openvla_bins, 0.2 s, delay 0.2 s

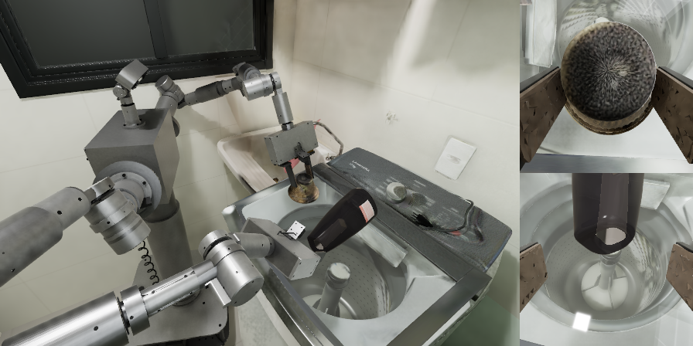R 111 177 614, 60 22 77, 66 39 -64, 78. L 130 17 785, 30 91 30, -84 39 -37, 57. Camera 645, 0 -83 -56

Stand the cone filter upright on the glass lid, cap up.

128 128 128 128 128 128 255 125 130 128 128 130 129 159
